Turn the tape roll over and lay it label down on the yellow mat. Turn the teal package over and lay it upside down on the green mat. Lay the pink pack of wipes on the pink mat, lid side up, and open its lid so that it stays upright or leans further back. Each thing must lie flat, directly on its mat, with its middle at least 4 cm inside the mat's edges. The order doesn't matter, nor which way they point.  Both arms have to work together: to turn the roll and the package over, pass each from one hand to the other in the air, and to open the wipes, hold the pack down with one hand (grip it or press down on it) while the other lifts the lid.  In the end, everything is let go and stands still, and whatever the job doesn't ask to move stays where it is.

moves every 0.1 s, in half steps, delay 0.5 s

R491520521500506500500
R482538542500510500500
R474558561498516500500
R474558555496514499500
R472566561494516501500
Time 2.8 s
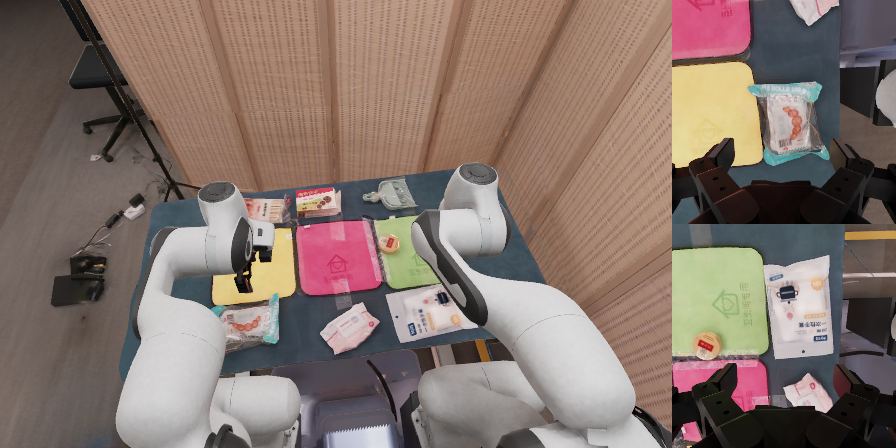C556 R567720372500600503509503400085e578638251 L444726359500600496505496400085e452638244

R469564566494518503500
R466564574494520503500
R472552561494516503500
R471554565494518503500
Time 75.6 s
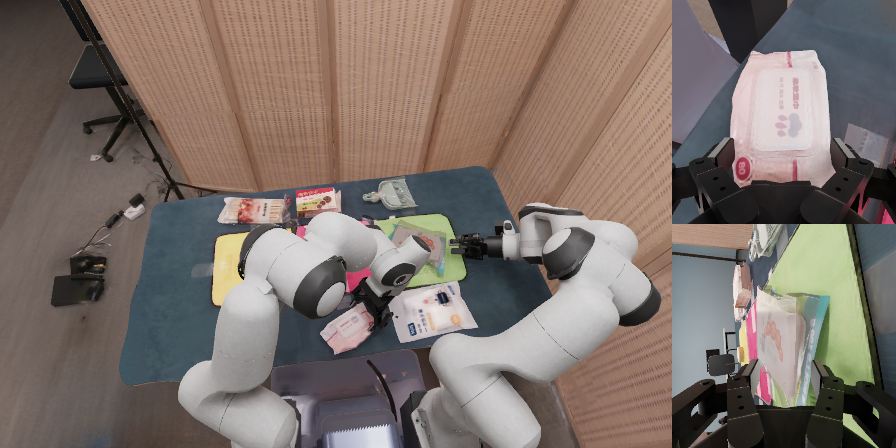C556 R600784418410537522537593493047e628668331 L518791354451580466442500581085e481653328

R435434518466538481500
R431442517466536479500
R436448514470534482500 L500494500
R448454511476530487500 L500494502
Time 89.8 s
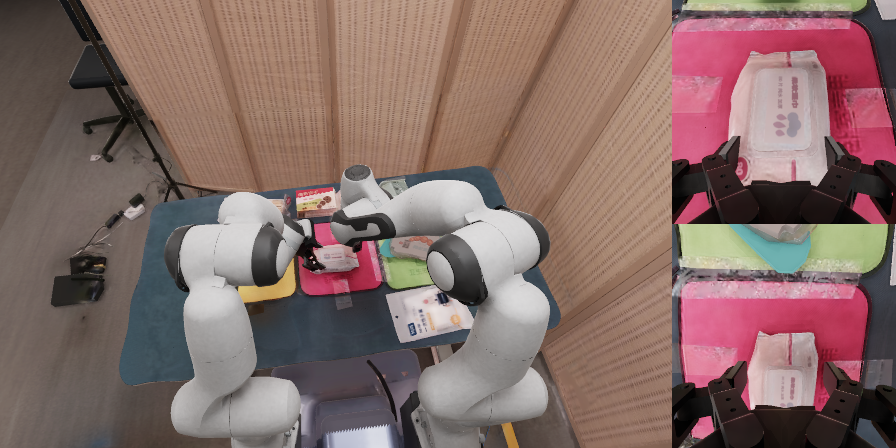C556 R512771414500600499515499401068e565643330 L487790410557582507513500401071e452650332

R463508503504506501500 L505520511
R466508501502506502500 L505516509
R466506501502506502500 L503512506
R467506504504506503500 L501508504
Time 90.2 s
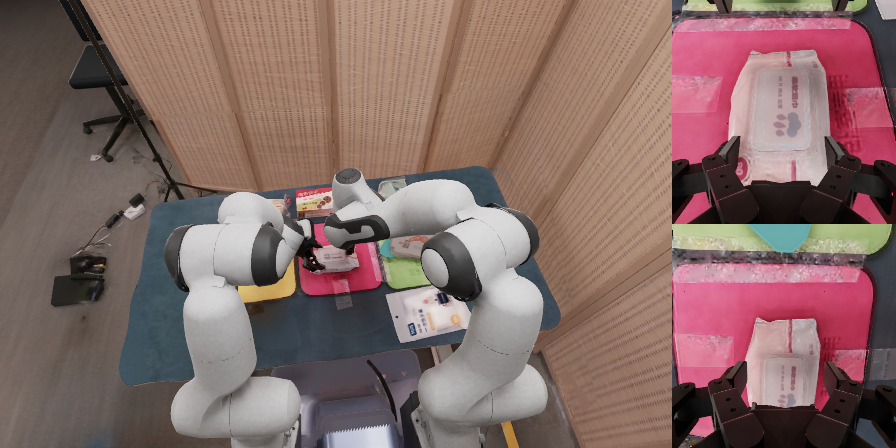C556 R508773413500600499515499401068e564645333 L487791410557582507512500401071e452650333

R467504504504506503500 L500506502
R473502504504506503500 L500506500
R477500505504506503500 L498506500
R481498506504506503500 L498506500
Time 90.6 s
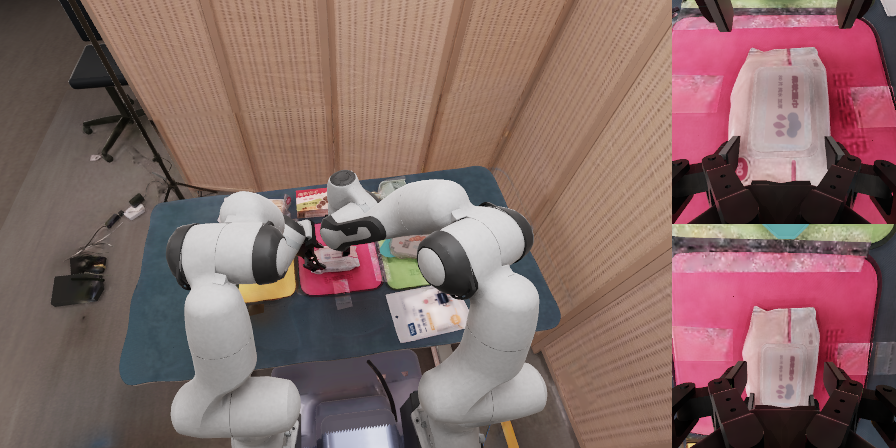C556 R504775413500600498515498401068e562646334 L488792411557582507512500401071e452651334

R483496506504508501500 L498506498
R483496506504506501500 L498506498
R483496504504506503500 L498506498
R488498502 L498506498
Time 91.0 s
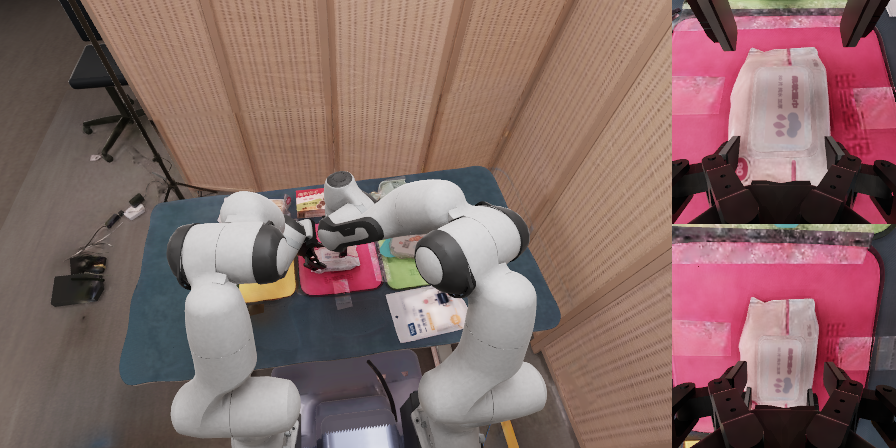C556 R502776412500600498515498401068e562647335 L488792412557582507512500401071e452651334

R496500501 L498506498
L498506498
L498506498
L498506498
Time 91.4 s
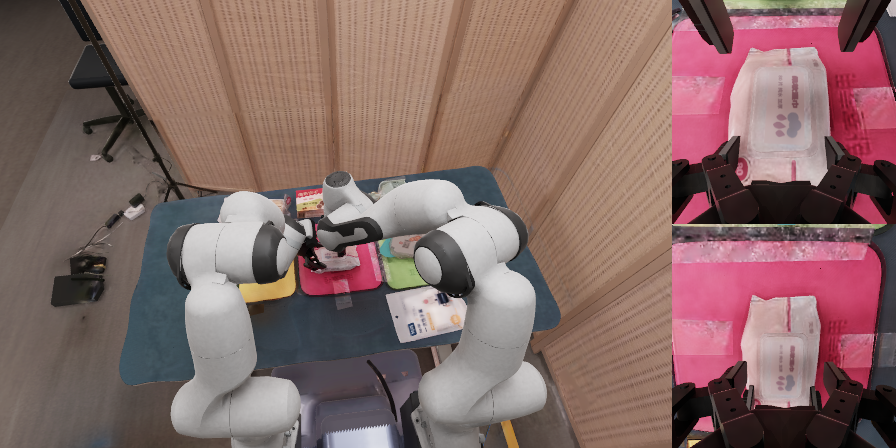C556 R501775413500600499513499401068e561647335 L488792412557582507512500401071e452651334

L498506498
L498506498
L498506498
R498520498 L498506498
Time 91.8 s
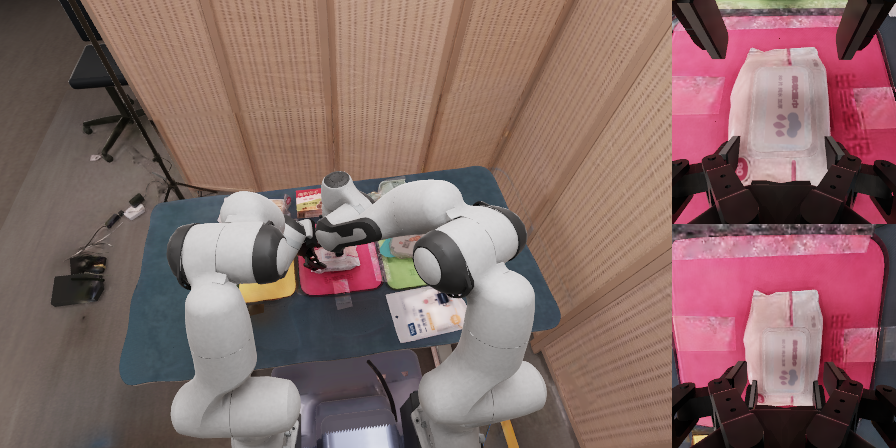C556 R500775413499600500512500401068e561648336 L488792412557582507512500401071e452651334

R498540498 L498506498
R498540498 L498506498
R501546496 L498506498
R500542498 L498506498
R498534498 L498506498
R498528500 L498506498
R498524500 L498506498
R500520502 L498506498
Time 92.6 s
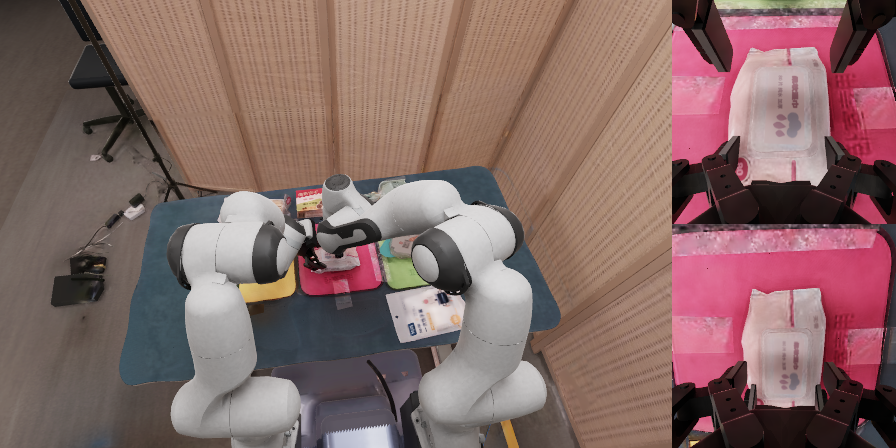C556 R500779413498600499512500401068e560649337 L488792412557582507512500401071e452651334

R500514502 L498506498
R499512504 L498506498
R499514504 L498506498
R499516504 L498506498
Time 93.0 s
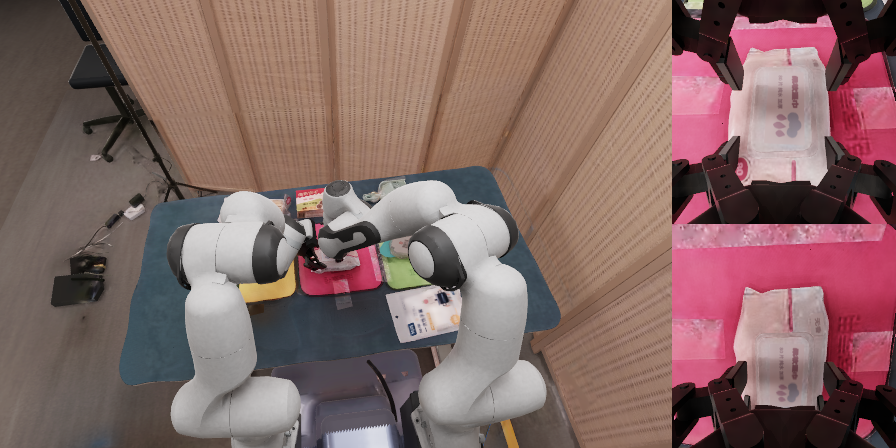C556 R500786413498600499511499401068e560652340 L488792412557582507512500401071e452651334

R499514504 L498506498
R497510504 L498506498
R497506504 L498506498
R497502506 L498506498
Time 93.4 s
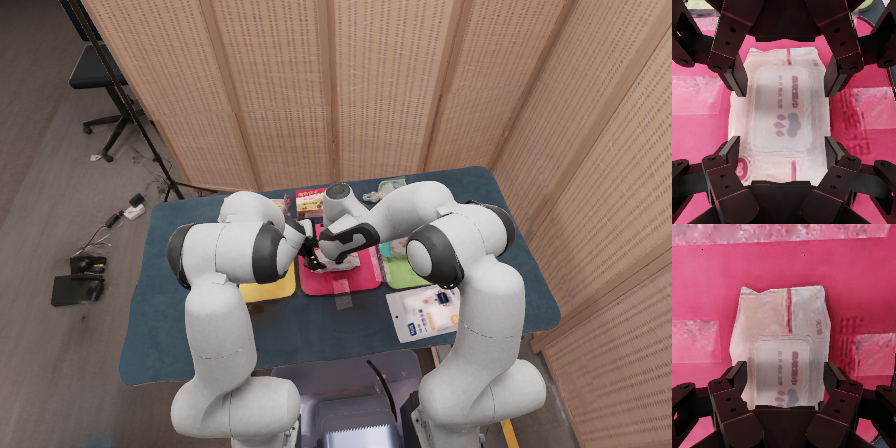C556 R500788413498600499512499401068e559653341 L488792412557582507512500401071e452651334

R499500506 L498506498
R499498506 L498506498
R499498506 L498506498
R497498504 L498506498
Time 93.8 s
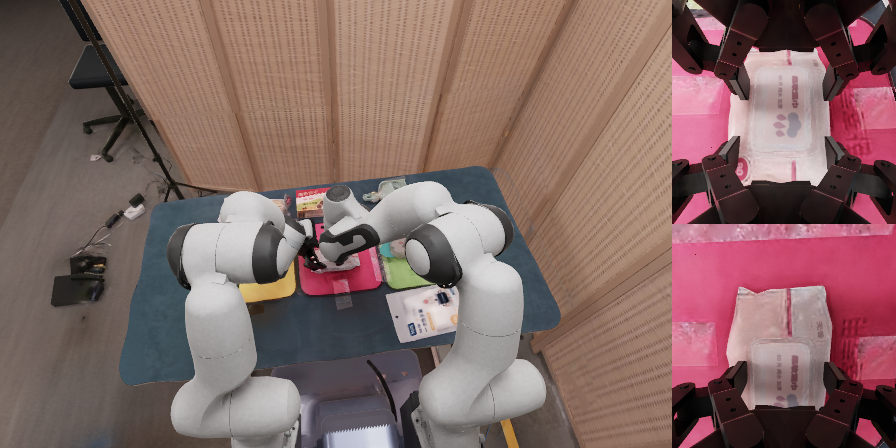C556 R500790412498600499512499401068e559654342 L488792412557582507512500401071e452651334

L498506498
L498506498
L498506498
L498506498
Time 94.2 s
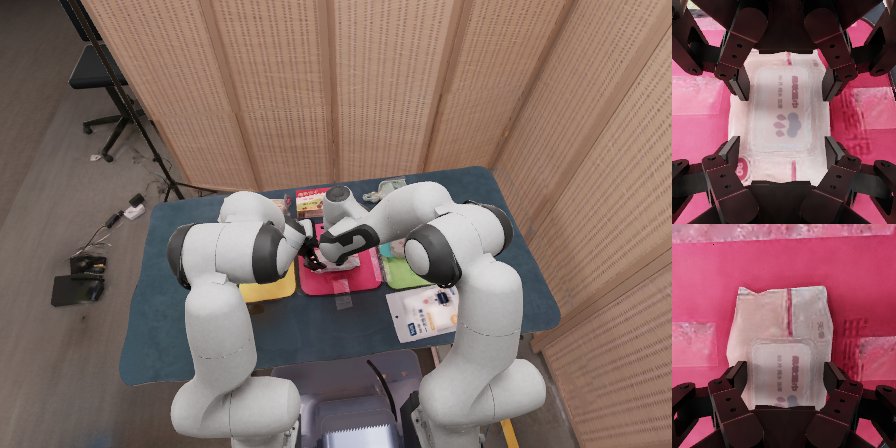C556 R500790413499600500512500401068e559654342 L488792412557582507512500401071e452651334

L498506498
L498506498
R500500500500500498460 L498506498
R500500500500500498460 L498506498
